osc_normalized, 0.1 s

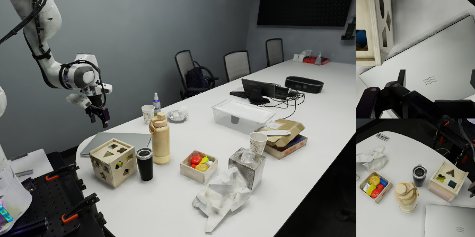R 401 317 189, 0 2 -100, -26 96 2, 88. Camera 116 -632 675, 57 69 -45, 76 -65 -2

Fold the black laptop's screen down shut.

[0.001, 0.000, 0.003, 0.000, 0.000, 0.000, -1.00]
